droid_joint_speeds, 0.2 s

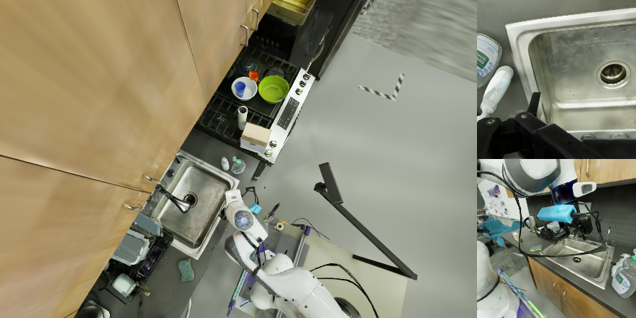R joints -17 -44 -19 -152 -15 128 -12, 322 -252 407, 28 -15 -95, 27 96 -7, 89. Camera 247 -208 1466, 10 -25 -96, -93 -36 0

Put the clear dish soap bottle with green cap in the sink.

[0.03, 0.27, -0.29, 0.25, 0.06, 0.07, -0.15, 0.00]
